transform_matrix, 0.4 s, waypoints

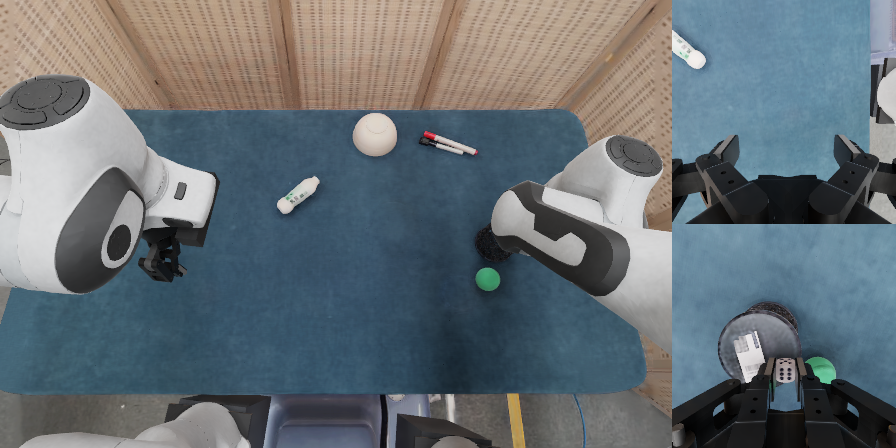R 459 -331 126, -1 0 -100, -91 -42 0, 17. L 322 261 296, -4 0 -100, -100 -1 4, 85. Camera 167 7 873, 35 4 -94, 12 -99 0
right matrix: 0.422 -0.907 -0.006 0.459 -0.907 -0.422 0.004 -0.331 -0.006 0.004 -1.000 0.126; gripper: 0.017
left matrix: 0.008 -0.999 -0.042 0.322 -1.000 -0.008 0.003 0.261 -0.003 0.042 -0.999 0.296; gripper: 0.085

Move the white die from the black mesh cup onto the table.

right matrix: 0.422 -0.906 -0.005 0.458 -0.906 -0.422 0.001 -0.324 -0.002 0.004 -1.000 0.162; gripper: 0.000
